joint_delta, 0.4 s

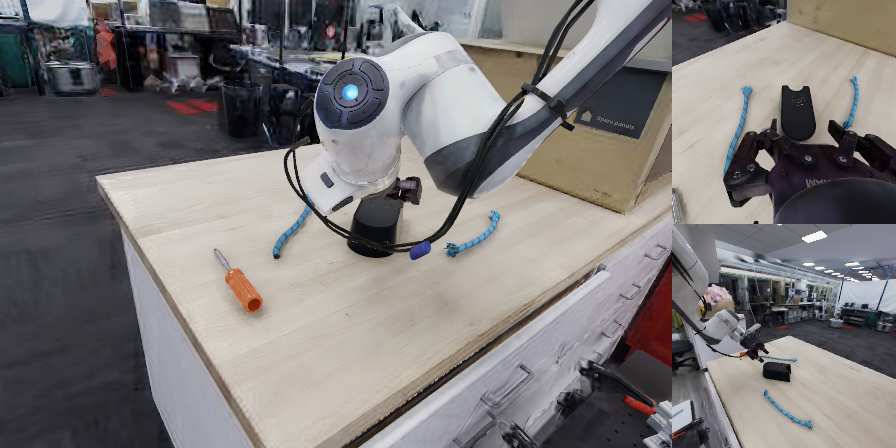R joints -19 17 48 -129 -78 116 -50, 560 106 107, 48 -61 -62, -78 -63 2, 89. Camera 103 558 390, 69 -56 -47, -59 -80 9

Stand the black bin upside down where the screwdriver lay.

R488390533484616522416500
